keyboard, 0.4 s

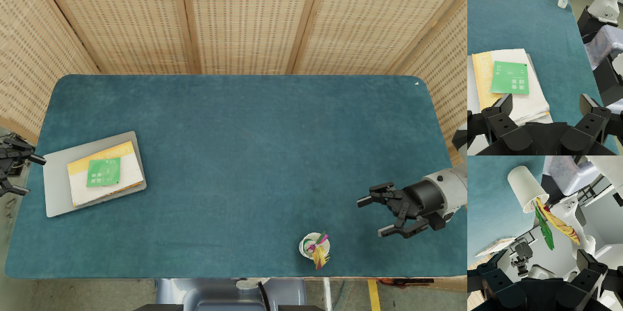R 336 671 108, -92 25 -31, 14 -53 -83, 85. L -510 684 214, 75 63 -20, -2 -27 -96, 85. Camera 851, 1 93 37, 100 -1 0

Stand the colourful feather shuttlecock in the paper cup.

R> f1
